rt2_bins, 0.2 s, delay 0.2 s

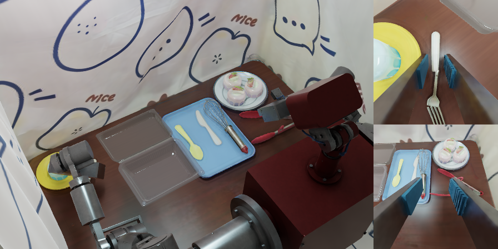R 385 -210 186, 64 -1 -76, -3 -100 -1, 42. L 574 341 30, 39 -31 -87, -63 -78 0, 25. Camera -305 516 1274, 54 -34 -77, -53 -85 0

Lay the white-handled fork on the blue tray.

0 128 128 128 128 128 128 111 130 128 127 128 129 128 170
